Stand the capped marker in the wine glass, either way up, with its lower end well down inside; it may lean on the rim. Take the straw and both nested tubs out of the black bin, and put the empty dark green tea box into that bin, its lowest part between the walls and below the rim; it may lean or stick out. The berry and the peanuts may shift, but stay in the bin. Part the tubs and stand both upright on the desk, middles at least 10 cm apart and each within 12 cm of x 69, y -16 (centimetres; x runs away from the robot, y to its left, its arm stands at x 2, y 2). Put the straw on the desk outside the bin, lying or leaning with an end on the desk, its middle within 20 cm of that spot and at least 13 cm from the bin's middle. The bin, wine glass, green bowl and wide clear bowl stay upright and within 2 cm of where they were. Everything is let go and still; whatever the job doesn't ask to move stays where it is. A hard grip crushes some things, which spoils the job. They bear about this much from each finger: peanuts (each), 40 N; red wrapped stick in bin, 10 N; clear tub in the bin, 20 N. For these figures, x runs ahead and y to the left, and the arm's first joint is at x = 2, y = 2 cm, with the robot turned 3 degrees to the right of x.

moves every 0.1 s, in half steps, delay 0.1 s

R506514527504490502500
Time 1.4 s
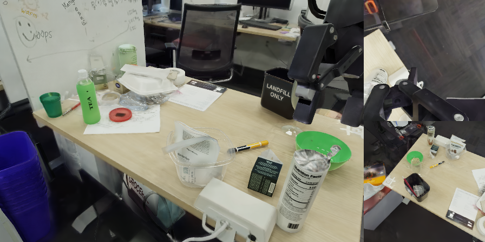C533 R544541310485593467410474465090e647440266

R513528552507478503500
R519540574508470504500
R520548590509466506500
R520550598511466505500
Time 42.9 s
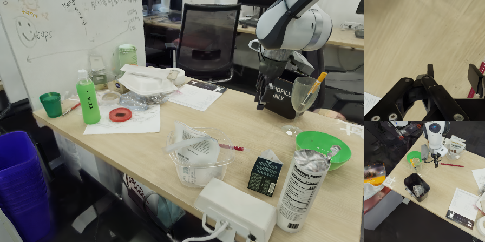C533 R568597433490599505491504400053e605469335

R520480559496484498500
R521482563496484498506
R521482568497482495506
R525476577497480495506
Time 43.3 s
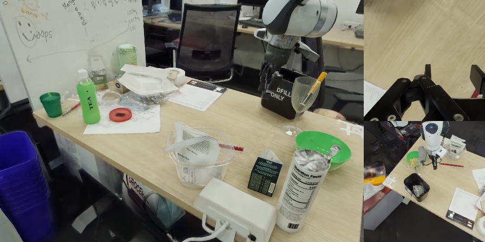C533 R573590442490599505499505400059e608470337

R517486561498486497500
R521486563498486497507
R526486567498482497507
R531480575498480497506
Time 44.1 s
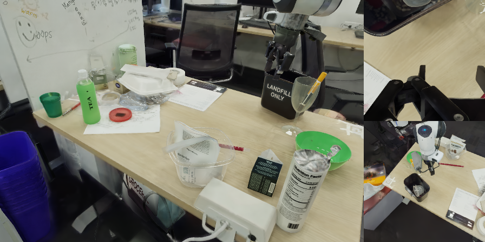C533 R584580460489599505516507401076e615476345

R561498565498478497507
R568502562498478497507
R570506557498478497506
R548512543496482498500
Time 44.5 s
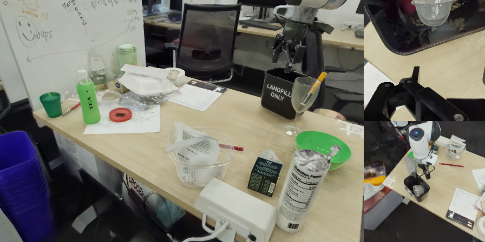C533 R594577467488599505524508403083e619480349

R538514535496484498507
R528516527496486498507
R526516524497488495507
R522514519497490495500
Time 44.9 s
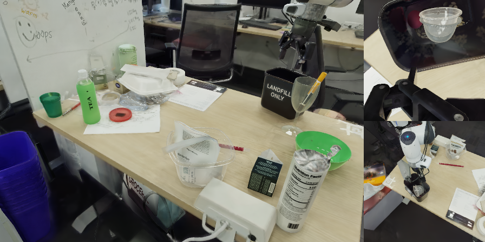C533 R602576472487599505531509405090e623484352

R518514517495490496500
R513516513496492498500
R511516512496492498500
R509518511496492498500
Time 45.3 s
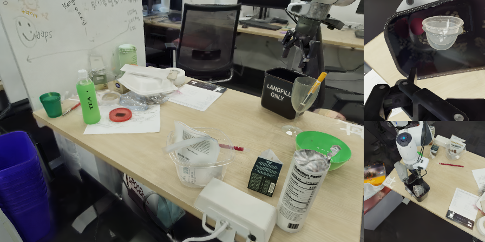C533 R606575475487599505534509407090e625486353

R508516509495494496500
R508516509495494496500
R503516505495494496500
R499518503495496496500
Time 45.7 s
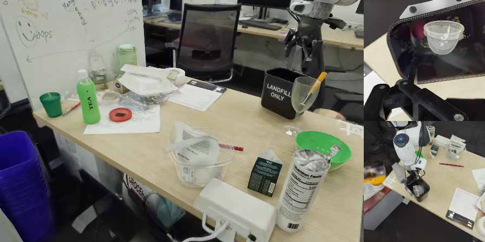C533 R609575476487599506537510408090e626488354

R494518499493496497500
R492518498493498497500
R492518498493498497500
R492518498495498496500
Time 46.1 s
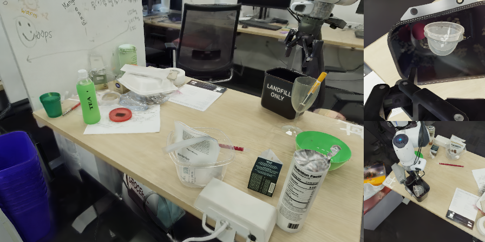C533 R609575476487599504537509408090e627489355

R494516502
R495510503
R495502503
R497496502
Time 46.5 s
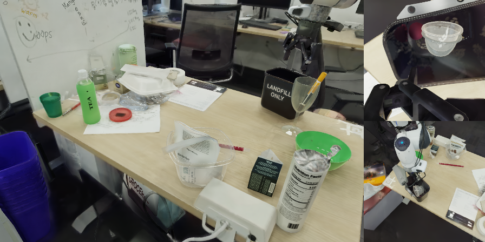C533 R609578476488599503539507408090e626492356

R498494501
R499494498
hold
hold
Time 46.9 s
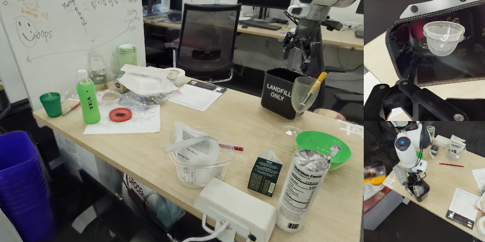C533 R608578477488599503539507408090e626492356

R502500496
R502500496
R503500498
R502500496
R502500496
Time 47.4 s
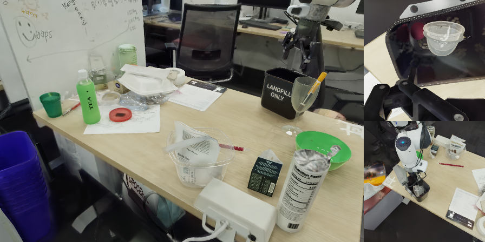C533 R608578477489599503538507408090e626492356

hold
hold
hold
hold
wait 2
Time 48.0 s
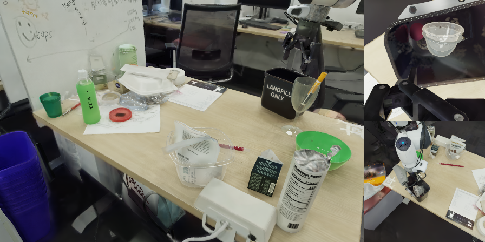C533 R609578476489599503538507408090e626492356

R499496498
R497524499
R494550502
R492576503
R489592509
R488598515
